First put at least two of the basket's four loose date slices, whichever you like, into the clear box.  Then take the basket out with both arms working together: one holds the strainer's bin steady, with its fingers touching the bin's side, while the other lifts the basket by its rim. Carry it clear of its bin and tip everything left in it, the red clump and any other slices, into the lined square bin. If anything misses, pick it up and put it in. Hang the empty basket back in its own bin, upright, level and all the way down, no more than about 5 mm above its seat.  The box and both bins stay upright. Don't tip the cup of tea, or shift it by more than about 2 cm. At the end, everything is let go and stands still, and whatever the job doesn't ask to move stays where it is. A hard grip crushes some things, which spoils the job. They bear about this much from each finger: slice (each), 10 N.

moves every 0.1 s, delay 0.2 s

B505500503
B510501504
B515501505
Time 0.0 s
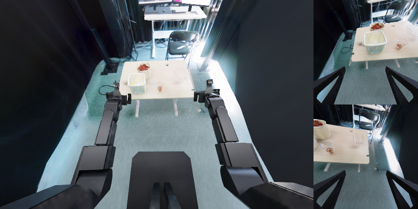C560 R574628350508553585599484501099e582606233 L438630347492552585599514501099e432607229

B519501505
B520502506
B520502506
B520502505
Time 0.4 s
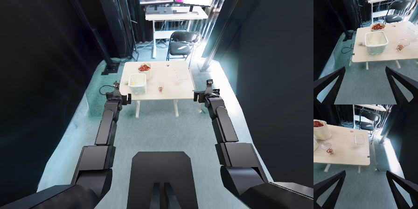C558 R574630357508553585599484501099e582608239 L438632354492552585599514501099e432609236

B520502505
B520502505
B520502506
B520503506
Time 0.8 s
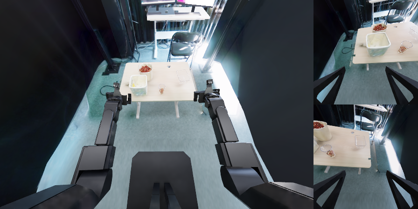C559 R576628350509553584599484500099e582606233 L439629349493552585599514500099e433606231

B520503506
B520503506
B520502505
B520502505
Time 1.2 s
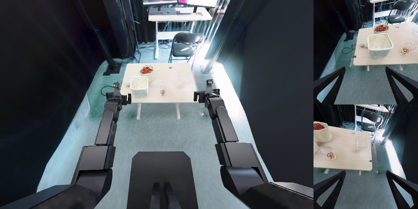C560 R577629351507553585599484501099e585607234 L440631348491552585599514502099e436608230

B520502505
B520502506
B520502506
B520502506
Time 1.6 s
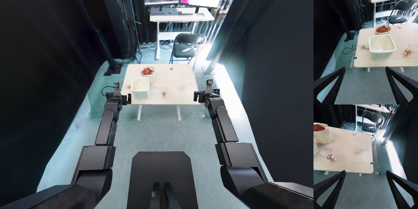C559 R576627351508553585599484501099e583605234 L440629349492552585599514501099e434606231

B520502505
B520503505
B520503505
B520503505
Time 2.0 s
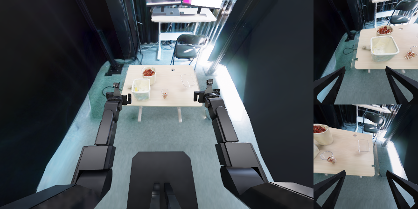C559 R575632354507553585599484501099e583610237 L438634351492552585599514501099e434611233

B520502506
B520502506
B520502506
B519502506
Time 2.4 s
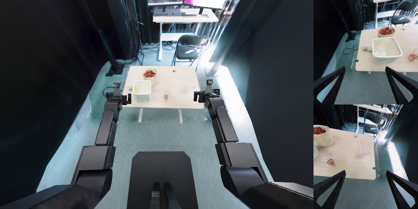C559 R575627349508553585599484501099e582605231 L438628346492552585599514501099e433605228

B519502505
B519502505
B520503505
B520503505
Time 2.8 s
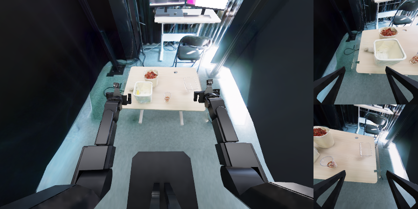C560 R575628349509553584599484499099e580606231 L438629348493552585599514499099e431606230

B520503505
B520502506
B520502506
B520502506
